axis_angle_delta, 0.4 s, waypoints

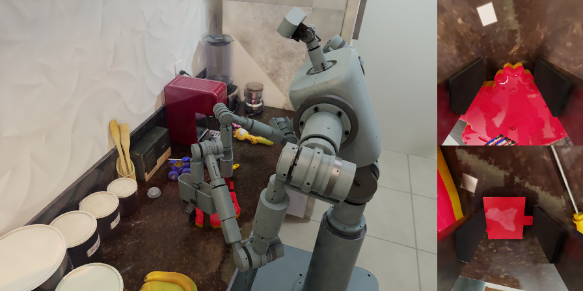R 346 -19 22, -1 -1 -100, 40 -92 0, 58. L 357 222 27, -1 1 -100, 96 -30 -1, 60. Camera -27 995 948, 31 -77 -56, -93 -37 0

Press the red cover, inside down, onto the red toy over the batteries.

right position: 0.3 0.3 3.0; rotation: 0.06 -0.07 -1.00 12.2; gripper: 5.2
left position: 0.3 -0.1 3.4; rotation: -0.90 -0.42 -0.11 0.8; gripper: 6.0
